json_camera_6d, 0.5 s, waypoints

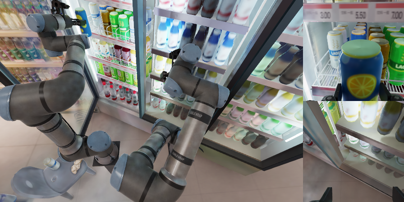R 119 -121 819, -8 17 98, 100 -1 9, 88. L -449 -508 900, 27 -49 83, 95 25 -16, 59. Camera 1666, 3 -62 -78
{"right": {"position": [0.119, -0.121, 0.819], "rotation": [-0.023, -0.986, 0.168, 0.996, -0.008, 0.085], "gripper": 0.088}, "left": {"position": [-0.449, -0.508, 0.900], "rotation": [0.133, -0.831, -0.540, 0.955, 0.254, -0.156], "gripper": 0.059}}

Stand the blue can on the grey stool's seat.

{"right": {"position": [0.119, -0.121, 0.819], "rotation": [-0.022, -0.986, 0.168, 0.996, -0.008, 0.085], "gripper": 0.088}, "left": {"position": [-0.492, -0.284, 0.848], "rotation": [0.097, -0.834, -0.543, 0.981, 0.173, -0.091], "gripper": 0.020}}
